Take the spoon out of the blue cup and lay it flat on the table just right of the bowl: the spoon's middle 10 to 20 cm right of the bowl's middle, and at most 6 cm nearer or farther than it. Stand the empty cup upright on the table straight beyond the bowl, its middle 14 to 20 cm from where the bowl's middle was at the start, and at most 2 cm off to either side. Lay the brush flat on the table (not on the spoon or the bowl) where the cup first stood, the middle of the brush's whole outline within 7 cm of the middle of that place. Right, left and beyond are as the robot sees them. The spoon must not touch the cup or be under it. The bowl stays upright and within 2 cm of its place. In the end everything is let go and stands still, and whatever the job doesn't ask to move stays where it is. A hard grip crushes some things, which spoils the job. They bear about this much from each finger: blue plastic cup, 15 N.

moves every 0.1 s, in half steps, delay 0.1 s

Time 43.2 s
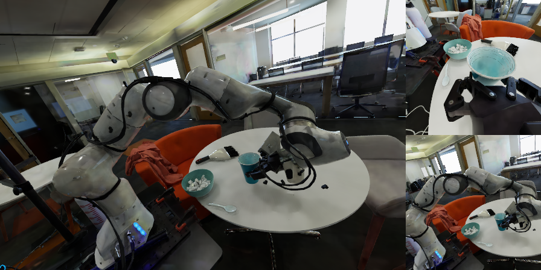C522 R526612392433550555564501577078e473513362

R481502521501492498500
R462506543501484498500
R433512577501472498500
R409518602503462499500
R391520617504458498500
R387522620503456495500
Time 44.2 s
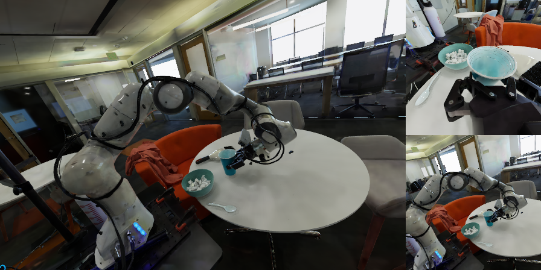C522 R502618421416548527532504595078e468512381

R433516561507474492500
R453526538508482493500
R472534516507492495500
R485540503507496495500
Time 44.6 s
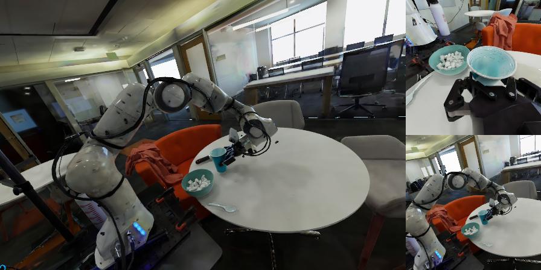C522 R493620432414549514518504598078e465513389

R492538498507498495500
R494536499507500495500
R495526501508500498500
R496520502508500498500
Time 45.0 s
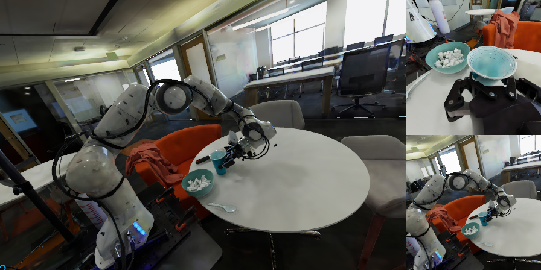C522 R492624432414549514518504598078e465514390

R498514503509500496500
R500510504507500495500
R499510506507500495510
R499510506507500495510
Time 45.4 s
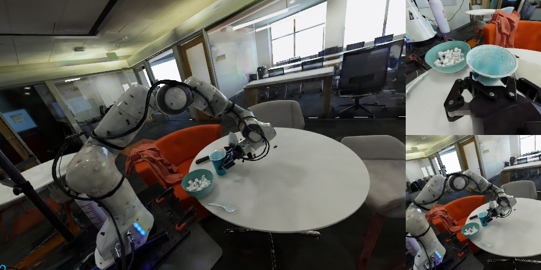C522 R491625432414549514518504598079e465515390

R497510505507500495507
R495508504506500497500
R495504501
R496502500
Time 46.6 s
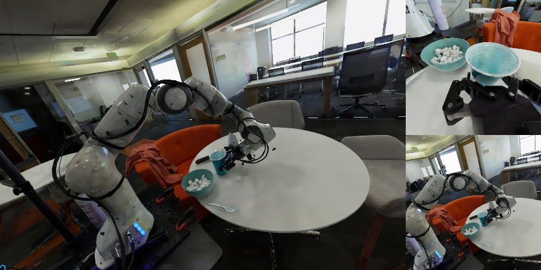C522 R491627432415550515518500598088e466514389

hold
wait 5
R525502496
R551502495
R581496500499496495500
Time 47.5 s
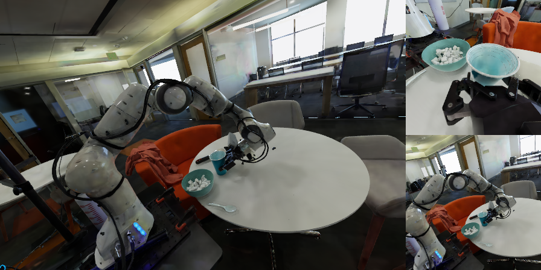C522 R493626432415551515518500598088e466514388

R600490507497494489500
R592482528494488483500
R579476548493484475500
R561472579491478467500
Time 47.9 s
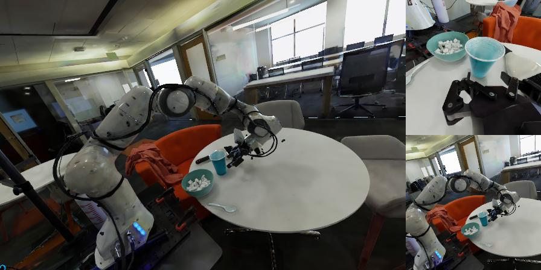C522 R504624433420558514515497599088e467517388

R550474602491474460500
R525482616491474460500
R506488619492474461500
R466490612494476466468
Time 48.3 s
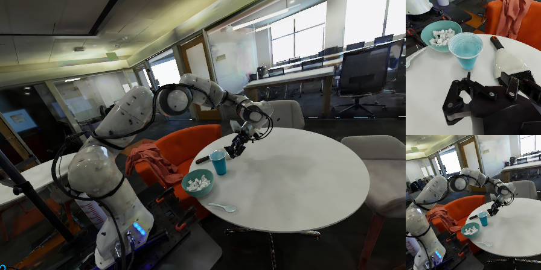C522 R511620447431573503502497600088e463516395

R436490604496478467468
R396486588496482470472
R367482571496484470482
R355480548497488473493
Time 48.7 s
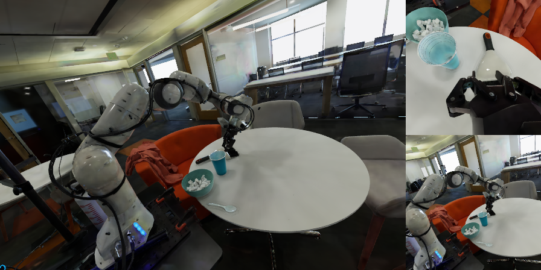C522 R503619466445584496489498599060e453509403

R355480527499492474500
R385494503499496481500
R414506485500500488500
R454510476499504495500
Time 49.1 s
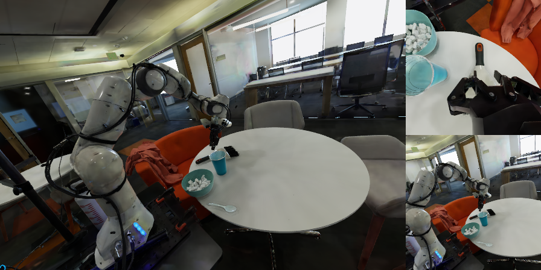C522 R483618474457590493481499598056e439496406

R482508476
R496504484
R501500491
R500496496
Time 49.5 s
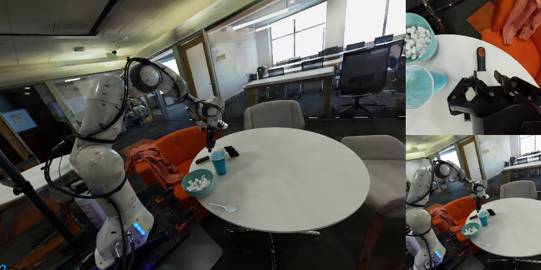C522 R479619472458591493481499598056e436492405

R502496497
hold
hold
hold
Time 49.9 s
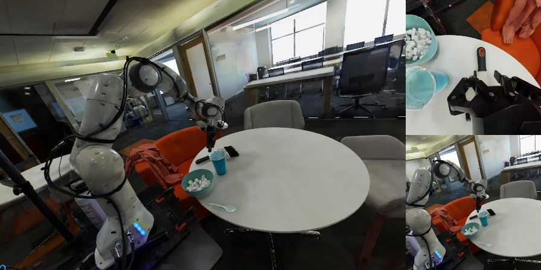C522 R479619471459591493483500599056e436491404

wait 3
R492518502
R485536503499498502500
R477554503
R473568507
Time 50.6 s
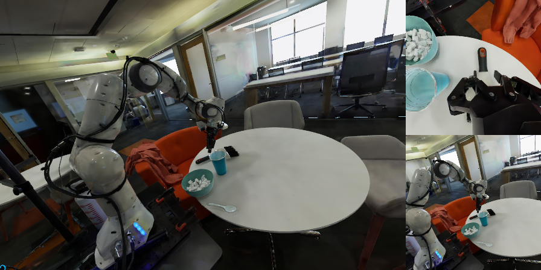C522 R478620470458591492483501599056e436492405

R472574509
R472574509
R473568510
R476560509
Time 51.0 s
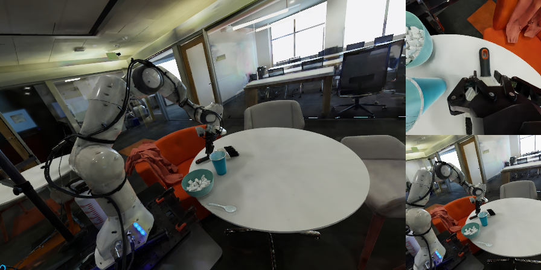C522 R474630469458591491483502599056e436494407

R484542512
R491528511504496500500
R497516512506496501460
R499510513506496501460
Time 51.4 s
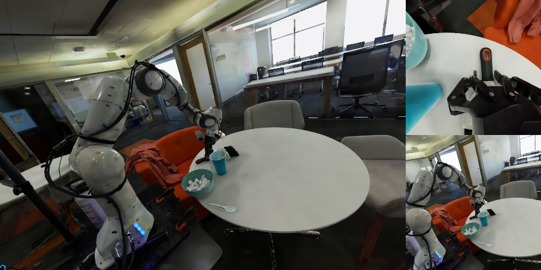C522 R472634469459591491483502599054e437496408

R497510512506496501460
R497510512506496501460
R498510511503496502463
R498510511503498502463
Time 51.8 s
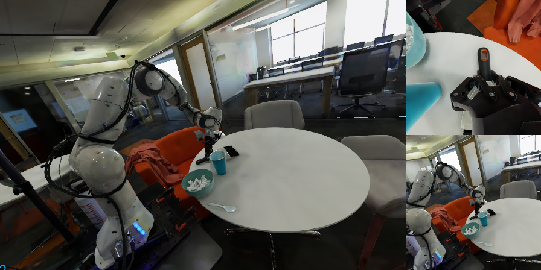C522 R472634469459591491483501598036e437496408

R498510511503498502463
R499510509
R500510507
R499510506
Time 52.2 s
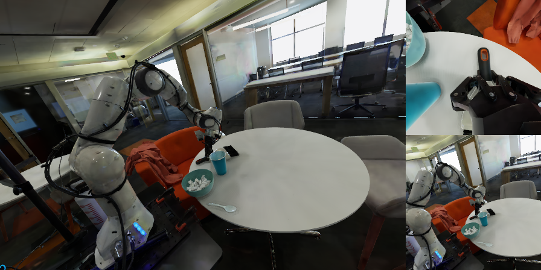C522 R472634470458591492482500598036e437496408

R499510506
R501496505
R502480504
R508456498
R514434492
R514422487
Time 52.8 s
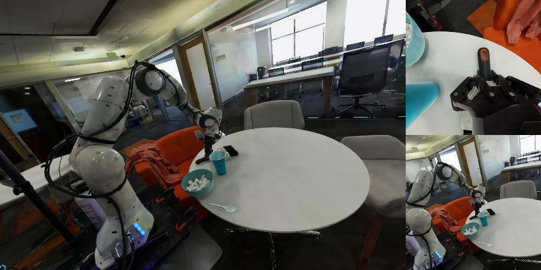C522 R472634470459591493481500598036e437496408

R514416480
R508430477
R505448475
R501464475
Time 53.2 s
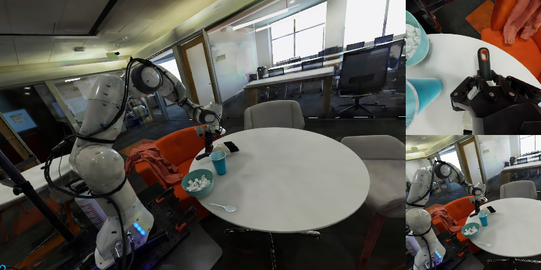C522 R474627472459591495482497598036e436493406

R497474473495498501490
R497476473493498500490
R499474474493500500490
R501474478
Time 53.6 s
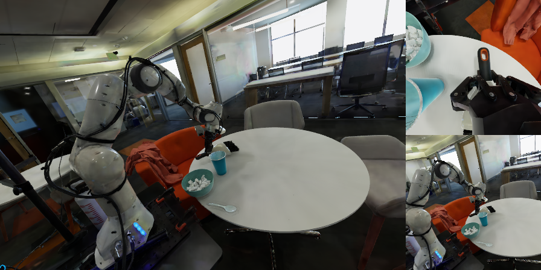C522 R474626471458591494482498598036e436492405

R502478485
R501488491
R498496496
R497504501
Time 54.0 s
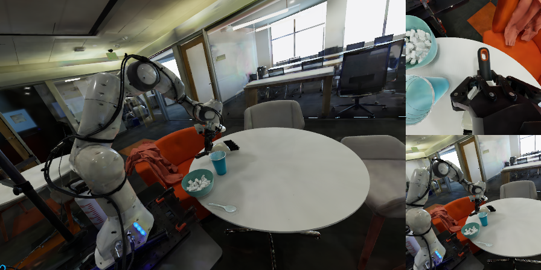C522 R474622468458590493481499598036e435490404

R499506502
R500506504
R502506504
R502504504
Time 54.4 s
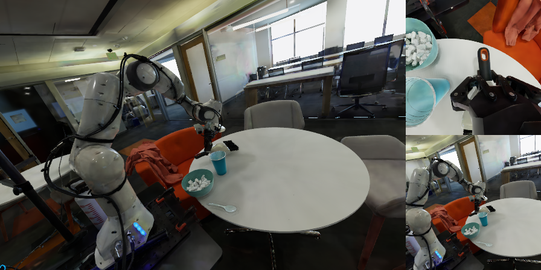C522 R473622468458590492482500598036e435490404

R505504503
R505504503
R505504503
R502504504
R502504504
R502504504
R502504504
R504504505
R504502505
R504502505
R502502504
hold
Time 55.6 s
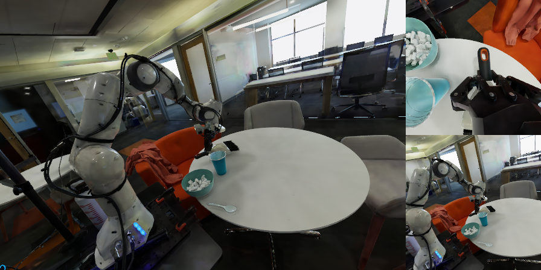C522 R474623468458590492482501598036e435490404

hold
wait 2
R527498497502504501490
R554496494501508503490
R598496487501514503490
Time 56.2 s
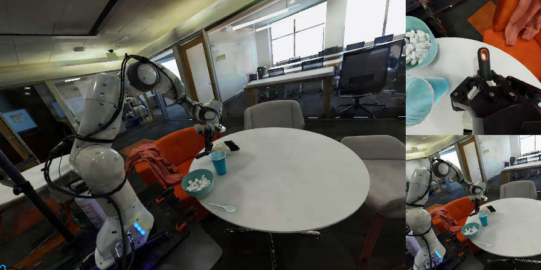C522 R475623468459591492483500598036e435491404

R630494478500520507490
R652498465499526509490
R661500457501528510490
R656508445503530511490
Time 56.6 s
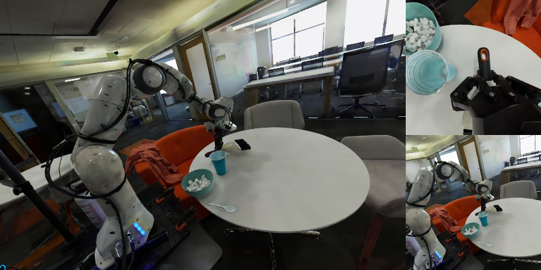C522 R495622464460592496492501600036e442496403

R646512439503532511490
R633516424504532509490
R626516413505532507490
R604514396503530506490
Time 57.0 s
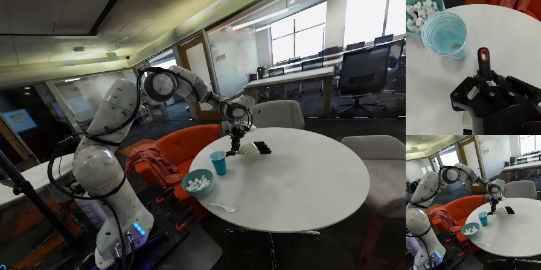C522 R519624451459591502508501600036e453504399

R586510383503528506490
R549504371506524506490
R518500365506520506490
R472500360507516504490
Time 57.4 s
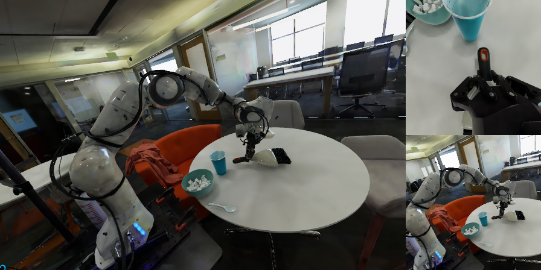C522 R533627431460592507523503597036e460507393

R435500356508514502490
R396498368511512502490
R369494379511512502490
R369496406511510502490
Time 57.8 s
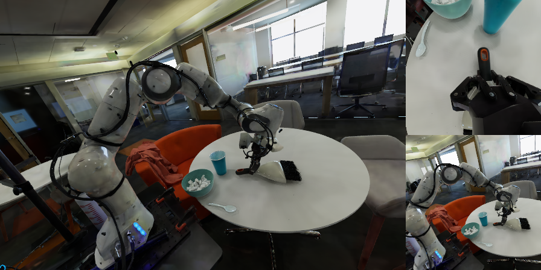C522 R530631409460591509530504595036e459501387

R378500427511508502490
R407510458509504501490
R431518476509502501490
R454512492509502501490
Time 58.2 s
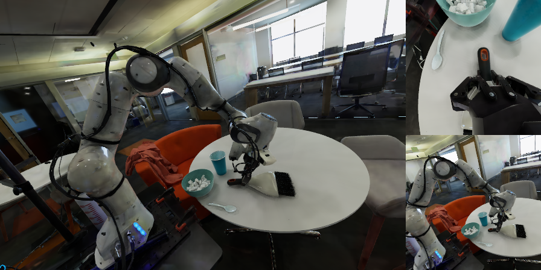C522 R517634398460591511533503594036e455493383

R464510498507502500490
R468508500506502501490
R469508498506500501490
R469508501506500501520
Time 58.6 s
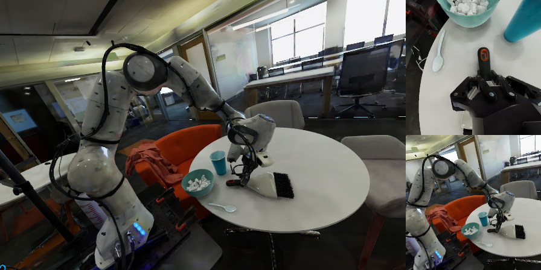C522 R516634397461591512533502594036e454491382

R469506501506500501520
R470506499505500503520
R478502501506500501513
R491496504
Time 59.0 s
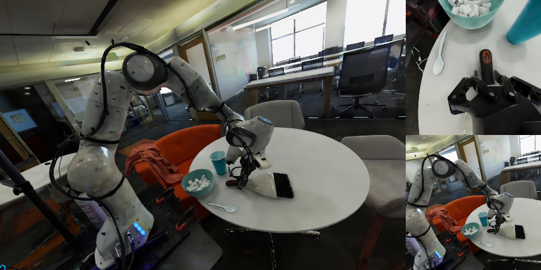C522 R512636396460591512533502594055e454491382

R500490504
R502488504
R503490502
R502494501
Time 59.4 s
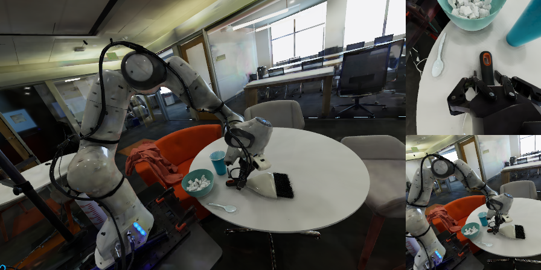C522 R512635397460591514533500594056e453490382

hold
hold
R498504499
hold
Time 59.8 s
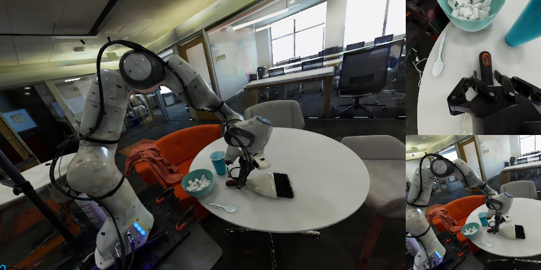C522 R512635397461591515533499594056e453490381

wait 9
R511480497
R519456495
R525412493499500502531
R524372491499500502531
R515344490497500501528
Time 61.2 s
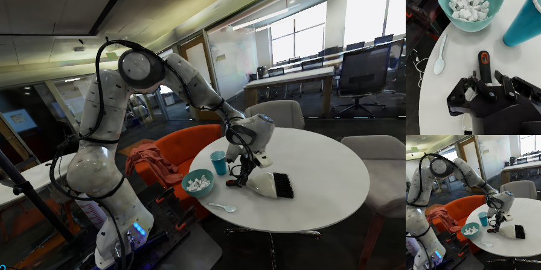C522 R514630397460590515533499594064e452488380

R504330493496502500518
R496352495496502500508
R489380496495502501500
R486428496495502501500
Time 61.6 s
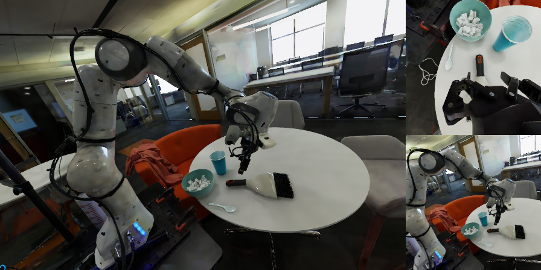C522 R517609396461590517532497595088e445480375

R487464495492502502500
R487488495492502502500
R485496494492502502500
R488496493492502502500
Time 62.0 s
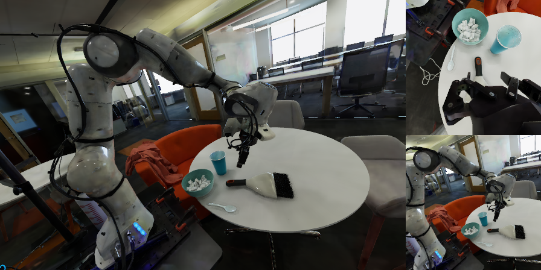C522 R517603397461590517532496595088e442477373

R490494494492502502500
R491494495493502500500
R494494499
R495494497
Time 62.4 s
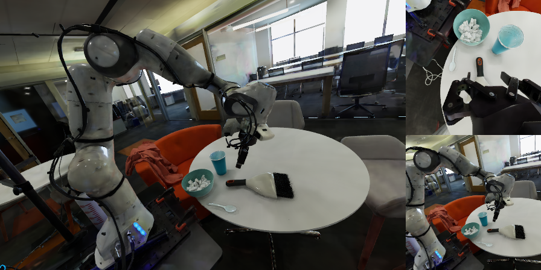C522 R516603396460590514533500594088e442477374

R497494498
R497494498
hold
hold
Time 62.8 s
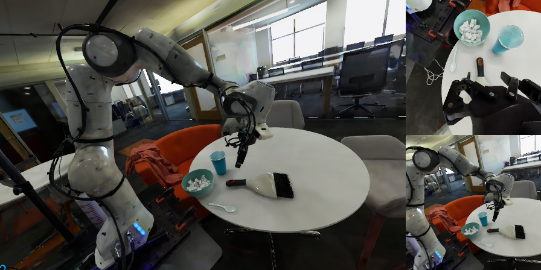C522 R515602396460591514533500594088e441477374

hold
hold
R502504501
R503502502
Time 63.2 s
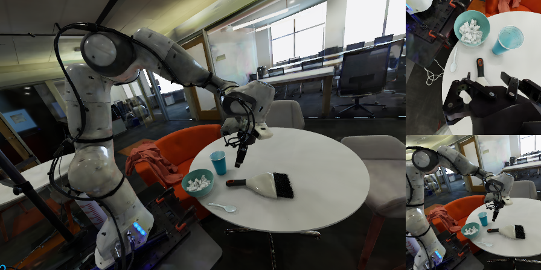C522 R515602396460591514534500594088e440476374

R503502502
R503502502
R503502502
R503502502
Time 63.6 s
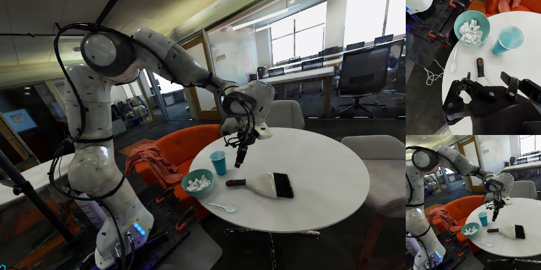C522 R515602396460591514534500594088e440476374

R503502502
R503502502
R503502502
R503502502
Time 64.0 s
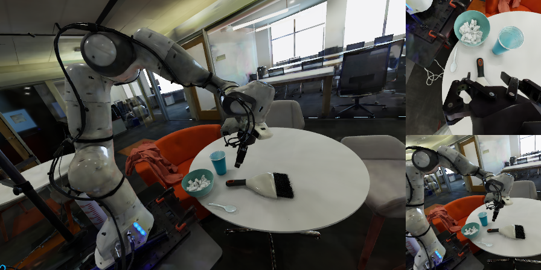C522 R515602396460591514534500594088e440476374

R503502502
R504502500
R504502500
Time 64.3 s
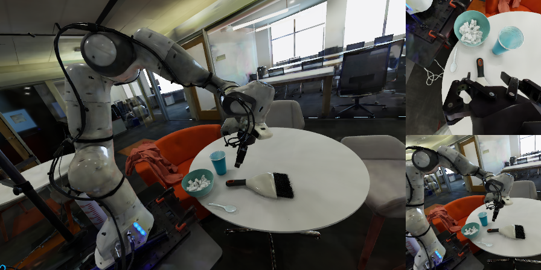C522 R515602396460591514533500594088e440476374

R504502500
R504502500
R504502500
R504502500
R503502499
done
